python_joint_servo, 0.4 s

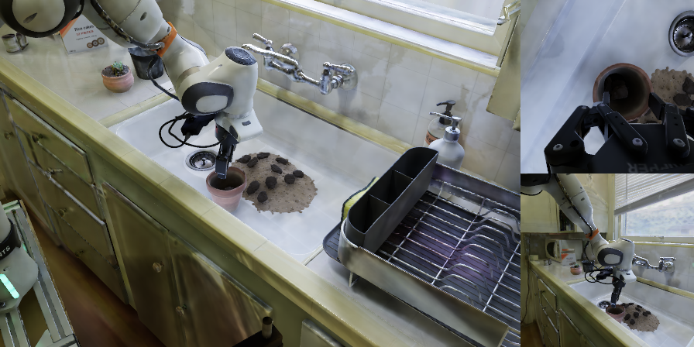R joints -12 23 11 -122 11 143 35, 559 24 140, -5 19 -98, 72 69 10, 57. Camera 91 -843 918, 43 64 -63, 83 -56 0
arm.servo_j([-0.202, 0.408, 0.191, -2.130, 0.192, 2.489, 0.616])
arm.gripper.move(0.057)

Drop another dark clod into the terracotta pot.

arm.servo_j([0.039, 0.481, 0.078, -2.020, -0.022, 2.551, 1.109])
